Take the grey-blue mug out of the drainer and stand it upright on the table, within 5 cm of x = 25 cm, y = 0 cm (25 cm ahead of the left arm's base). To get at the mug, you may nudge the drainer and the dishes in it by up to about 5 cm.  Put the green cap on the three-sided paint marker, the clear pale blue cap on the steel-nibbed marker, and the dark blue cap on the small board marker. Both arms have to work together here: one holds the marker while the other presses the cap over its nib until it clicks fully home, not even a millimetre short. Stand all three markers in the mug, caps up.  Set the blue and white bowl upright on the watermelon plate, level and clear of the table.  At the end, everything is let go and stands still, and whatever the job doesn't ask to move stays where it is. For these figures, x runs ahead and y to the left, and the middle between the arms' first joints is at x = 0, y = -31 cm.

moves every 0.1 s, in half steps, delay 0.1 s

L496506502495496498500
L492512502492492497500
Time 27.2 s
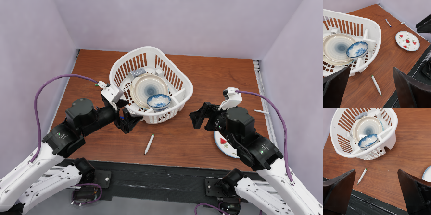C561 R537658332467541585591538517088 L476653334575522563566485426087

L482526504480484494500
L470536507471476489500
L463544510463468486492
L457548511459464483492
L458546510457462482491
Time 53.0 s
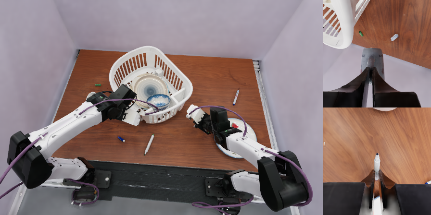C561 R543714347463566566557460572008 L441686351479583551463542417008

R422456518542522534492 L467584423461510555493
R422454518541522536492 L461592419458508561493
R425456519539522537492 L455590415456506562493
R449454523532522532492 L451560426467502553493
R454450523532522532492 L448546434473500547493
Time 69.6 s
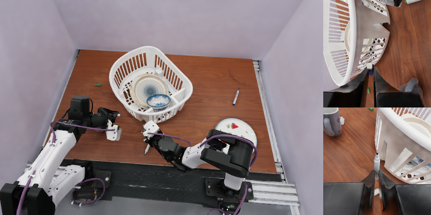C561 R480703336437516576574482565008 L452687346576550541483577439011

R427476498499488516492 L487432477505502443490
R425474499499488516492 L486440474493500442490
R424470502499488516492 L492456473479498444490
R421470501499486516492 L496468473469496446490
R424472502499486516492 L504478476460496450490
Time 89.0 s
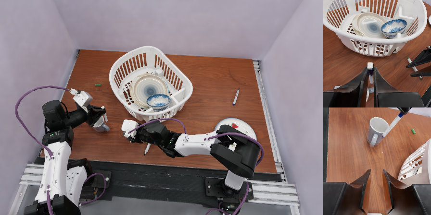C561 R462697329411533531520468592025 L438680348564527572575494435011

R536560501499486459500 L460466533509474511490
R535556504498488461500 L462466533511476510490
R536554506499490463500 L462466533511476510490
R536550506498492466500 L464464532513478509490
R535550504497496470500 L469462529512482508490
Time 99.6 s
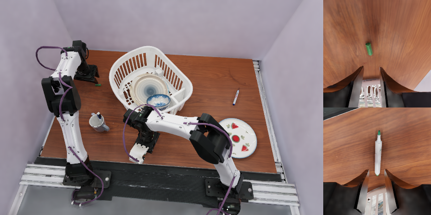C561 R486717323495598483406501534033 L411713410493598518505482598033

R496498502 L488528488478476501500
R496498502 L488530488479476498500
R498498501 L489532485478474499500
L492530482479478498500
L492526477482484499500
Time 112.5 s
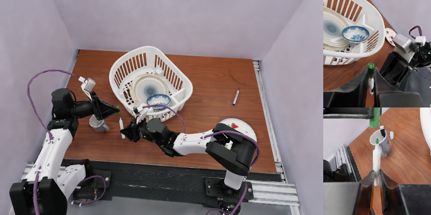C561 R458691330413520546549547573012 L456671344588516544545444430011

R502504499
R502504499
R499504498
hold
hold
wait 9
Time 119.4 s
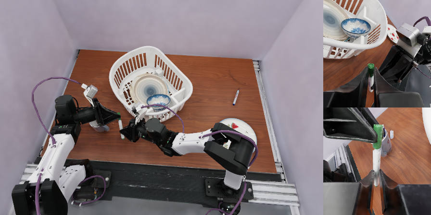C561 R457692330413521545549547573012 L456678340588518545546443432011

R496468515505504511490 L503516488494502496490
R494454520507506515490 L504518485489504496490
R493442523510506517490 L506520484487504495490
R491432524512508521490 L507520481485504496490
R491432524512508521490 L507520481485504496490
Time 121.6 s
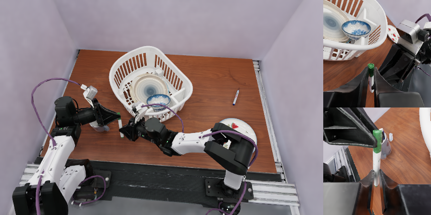C561 R456691332414519547550547572012 L456678341588516546546446430011

R494424520513504525490 L509534472473506495490
R494426520513504525490 L508536470471506494490
R493426519513504525490 L508536470471506494490
R494422520515504524490 L508536470471506494490
R495418522516506526490 L508538470471506494490
R493416523516506526490 L509538467469506494490
R494412525515506528490 L509540467468506493490
R494410525517506527490 L509540467468506493490
R495406527518506529490 L509540467468506493490
R494408525518506529490 L510542465466506493490
R494408525518506529490 L510542465466506493490
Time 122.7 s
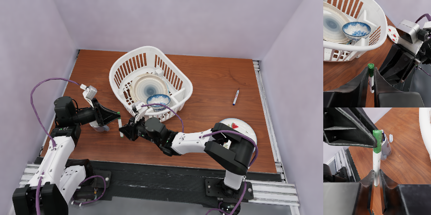C561 R456690332414518548550547572012 L456677341587515546547447429011

R494408525518506529490 L510542465466506493490
R494408525518506529490 L510542465466506493490
R494408525518506529490 L510542465466506493490
R494408525518506529490 L508542465466506493490
R494408525518506529490 L510542465466506493490
R494408525518506529490 L510542465466506493490
R494408525518506529490 L510542465466506493490
R494408525518506529490 L510542465466506493490
R494408525518506529490 L510542465466506493490
R494408525518506529490 L510542465466506493490
R494408525518506529490 L510542465466506493490
R494408525518506529490 L510542465466506493490
R495438513512502521490 L507534473473506495490
R495466502506498513490 L506526480478504495490
R496476500504498509490 L505524482480504496490
R499504487500494500490 L503514488488502497490
R503532477494490492490 L502508495492502497490
R504540474492490488490 L500506496493502499490
R503542472492488488514 L501506497493502499490
R505544472492488486510 L501504497495500498490
R509550467491488484512 L499502498
R516586449484482474500 L499494503502500499490
R521610431479478468500 L501496502502500499490
R517624426478474466500 L501496502
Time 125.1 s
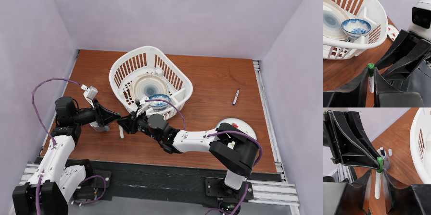C561 R457679337416506554551547572024 L457679340588517545546444431011

R516626424477474464500 L499496503
R514638425476472462500 L499496503
R512650424475472459500 L499496503
R512652424475472459500 L499496503
R512652424475472459500 L499496503
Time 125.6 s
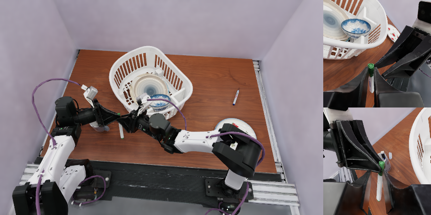C561 R458677337416505555550547572024 L457679340588517545546443431011

R511648429475474459500 L499494503
R509632439476476462500 L499494503
R516600449481482469500 L500498500500500500490
R526578460484488474500 L498496501503500501490
R535552471489494481500 L496494502505500502490
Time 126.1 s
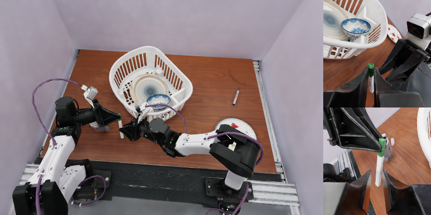C561 R460690329413518546549547574024 L457679340588517545546443432011

R552528479489500485500 L489490505511500506490
R569508484491504489500 L484486507515500509490
R583502499486512489500 L473480512524498513490
R588508515483516488500 L467470515529498515490
R594526532479520483500 L465462516534498517490
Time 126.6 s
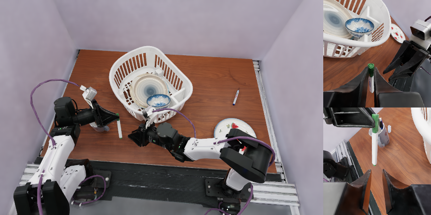C561 R472689327415521549552548570024 L453679342585519549551451430011

R597544535475522479500 L467460515537500518490
R597550530474520477500 L468462512538502520490
R596546527472518478500 L468462512538502520490
R598546526472518478500 L468462512538502520490
R597546524472518478500 L467462510536502521490
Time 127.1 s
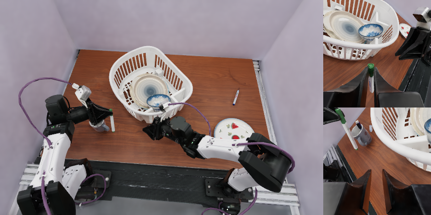C561 R488692336424532557565551557024 L446676345582519555558470424011

R597550520470518478500 L467462510536502521490
R596552518468516477500 L467462510536502521490
R593550515469516479500 L469468510533504520490
R584548510469514479500 L475474507530504517490
R570542503472510482500 L478476505526504514490
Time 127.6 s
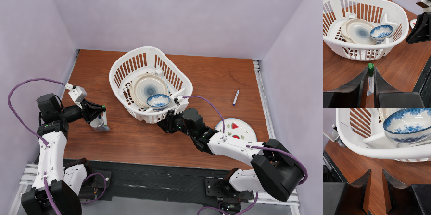C561 R503696342434543562574551543024 L439674347578519559562490422011

R548536495477506484500 L487478501520506511490
R541528494481504487505 L490478502519506509490
R536520497484504490505 L490478502517506508490
R538514502485504491500 L489480505516504506490
R535510504487504491500 L491480504515504504490
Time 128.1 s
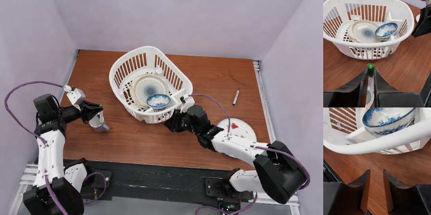C561 R509700343438550561578551536028 L437674348577519560562498421011

R531510501487502491500 L493478503515504504490
R527506501490502492500 L493478503515504504490
R526502504491502491500 L493480503513504505490
R525498506492502493500 L493482503513504505490
R518496505495500494500 L495482502511504504490
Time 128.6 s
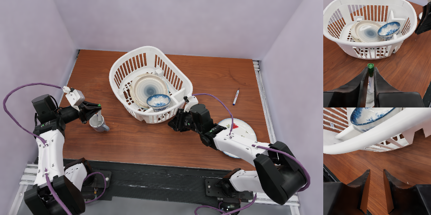C561 R513702344442555560580551532028 L436674349577519561562504421011

R512492503495500494500 L496480502510504502490
R509492500496498495500 L499480498506504499490
R507492501496498495500 L499478498506504499490
R509492500 L499478498506504499490
R509492500 L502480499506504499490
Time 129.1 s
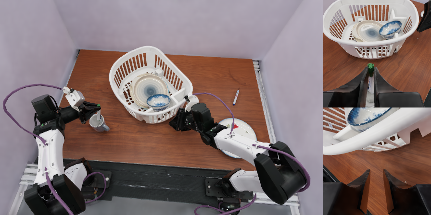C561 R514702344442555559580551532028 L435674349577519561561506421011

R509494500 L502480499
R505500498 L502486499
R505506496 L500490500
R503508497
R501504497
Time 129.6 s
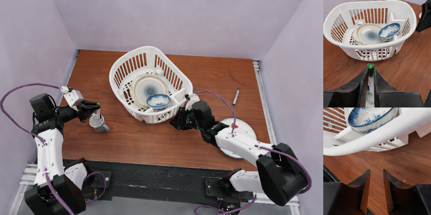C561 R515701344442557558581550531028 L435672349578517560560508420011

hold
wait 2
R504500505500502500500 L497512499
R508500507 L496522500
R522504514496506495500 L490546498
R535506519493506494500 L487570495
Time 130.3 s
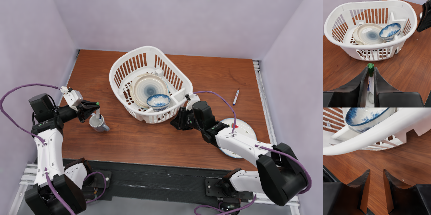C561 R516701346444558559582549529028 L434673349577517561560509421011

R546512523488508492500 L484592490
R552520522484508490500 L484598490
R552526518481506487500 L488586488
R553530515478506486500 L494572487
R553530515478506486500 L500556487
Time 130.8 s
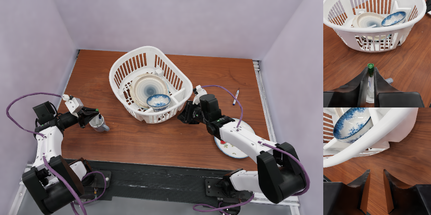C561 R527701353451564560586547520028 L430688349577518562561507421011

R555532514478506486500 L502550486
R552532513478504486500 L506538484501504497514
R552532513477504488500 L507526486498502496514
R552530513477504488500 L512516483498502495513
R553530515477506488500 L513512485498502495500
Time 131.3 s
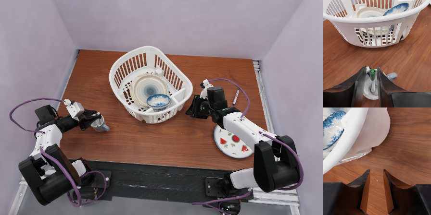C561 R536702359459571557590543511028 L429692349577518561561510421024

R558530517474506487500 L513486485495502494500
R564530519474508487500 L511458486496502495500
R567532522472508486500 L507446490491496495500
R567532518472508486500 L500442496488488497500
R564532515473508488500 L493472499473476495500
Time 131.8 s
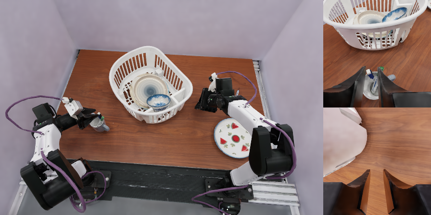C561 R549704367468579552593538500028 L429684348576518562561511422024

R562532511474508487500 L484498503460464494500
R561532509474508487500 L475518513452456496500
R562532511474508486500 L467526519451450498500
R562534511474510486500 L468532521452448502500
R564534510474510486500 L462532524456446505500
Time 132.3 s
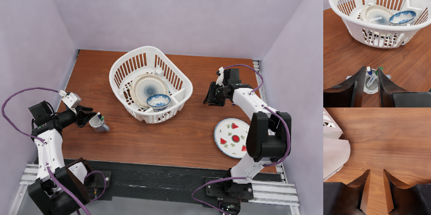C561 R560705374475585546594532491028 L427684348563531571576493435024

R565534508472510486500 L461530525457446507500
R565534508472510486500 L456528524458446508500
R564532506472510486500 L455526523458446508500
R563534504472510486500 L458530519454446506500
R564534501472510486500 L461534516451446503500
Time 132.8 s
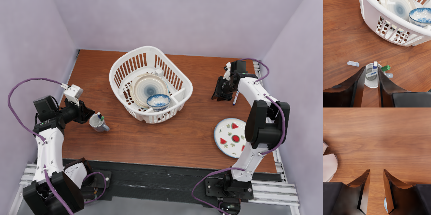C561 R572707381483590539595525482028 L422688352544551574590482459024

R564534501472512486500 L462534513450446501500
R566534501472512486500 L463532515452446500505
R564534500470512487500 L465532514452446500505
R564534500470512487505 L468532517453448499500
R565536497470512487505 L470532516453448499500
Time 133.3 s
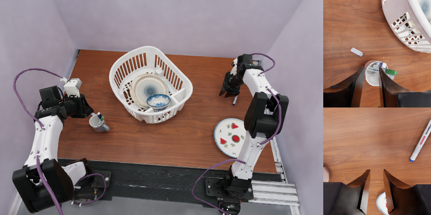C561 R584709388491594533595518474030 L418693355528571565596472490029

R564536495470510487500 L473532517456448500500
R564534495470510487500 L474534516456448500500
R564534495473512488500 L479536516456448500500
R563534493473512488500 L480540514456448500500
R561536490473512488500 L481542511456448500500
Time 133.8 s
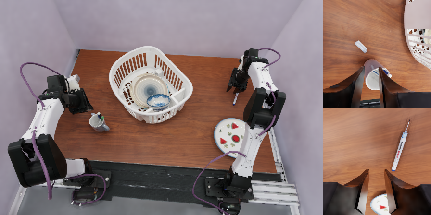C561 R598711396500596526593509465033 L415700359515587546592470525029

R562536491472512486500 L484544507457450502500
R550534484473510488500 L486546504457450502500
R536534477474508492500 L487548501457450502500
R519530465476506496500 L490550498455452503500
R508524464479504497500 L491548495455454503500
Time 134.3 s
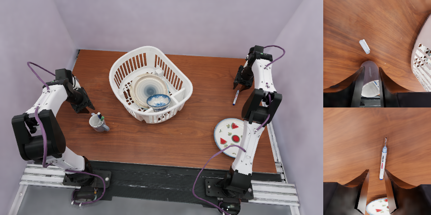C561 R605713399506597522592503461033 L414708361511596527582476552029

R503522468481502498500 L492534493467466504500
R503522472484502499500 L493530490468468506505
R503522477486502498500 L492526488469472505505
R503524477486502498500 L492528493468472506500
R502524479488502497500 L493526490475480507500
